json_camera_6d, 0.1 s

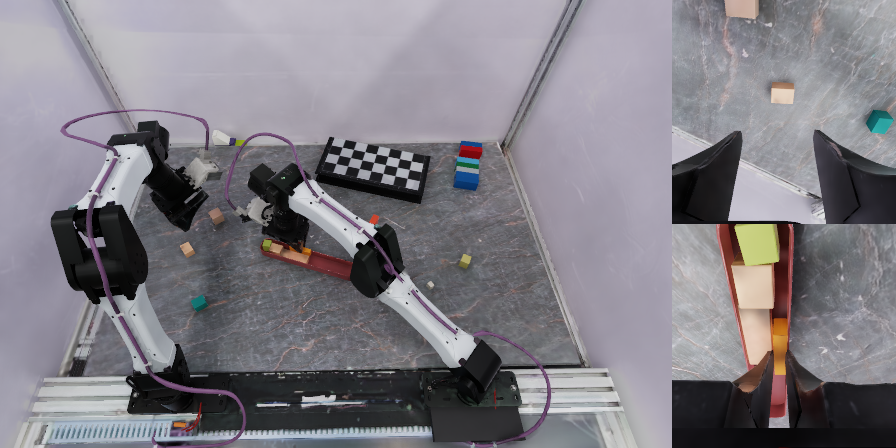R -97 57 1017, -13 53 84, 32 -78 54, 10. L -369 -15 956, 18 42 89, 65 63 -42, 59. Camera 906, 0 -57 -82
{"right": {"position": [-0.097, 0.057, 1.017], "rotation": [-0.939, -0.337, 0.071, 0.320, -0.780, 0.538], "gripper": 0.010}, "left": {"position": [-0.369, -0.015, 0.956], "rotation": [0.736, -0.659, 0.157, 0.652, 0.628, -0.425], "gripper": 0.059}}

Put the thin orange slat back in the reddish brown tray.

{"right": {"position": [-0.111, 0.048, 1.015], "rotation": [-0.929, -0.371, 0.014, 0.321, -0.782, 0.534], "gripper": 0.000}, "left": {"position": [-0.369, -0.015, 0.956], "rotation": [0.736, -0.659, 0.156, 0.652, 0.628, -0.424], "gripper": 0.059}}
